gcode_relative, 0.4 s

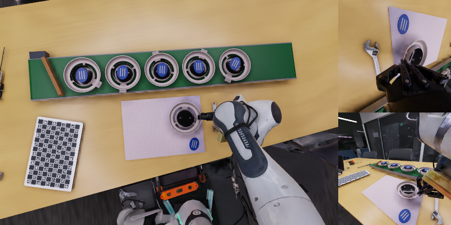R 470 -56 46, 1 45 -89, 8 89 45, 6. Camera 459 171 893, 5 -10 -99, -8 -99 9

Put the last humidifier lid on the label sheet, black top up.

G91 G1 X-0.2 Y0.1 Z-0.4 A0.2 B-0.1 C0.1 S0.0
